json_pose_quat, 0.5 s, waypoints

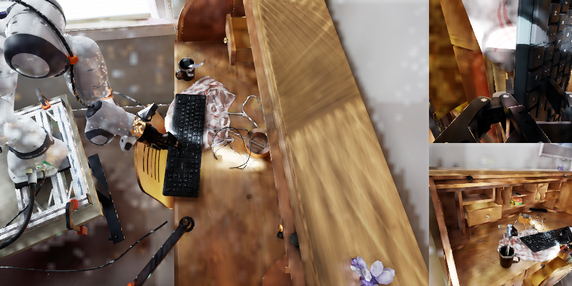R 452 -194 34, 58 -35 -74, 62 -39 68, 44. Camera 391 -693 1015, 19 41 -89, 90 -44 -1
{"arm": {"position": [0.452, -0.194, 0.034], "rotation": [0.314, 0.815, 0.453, 0.181], "gripper": 0.044}}

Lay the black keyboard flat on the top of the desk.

{"arm": {"position": [0.456, -0.199, 0.054], "rotation": [0.327, 0.810, 0.452, 0.183], "gripper": 0.001}}
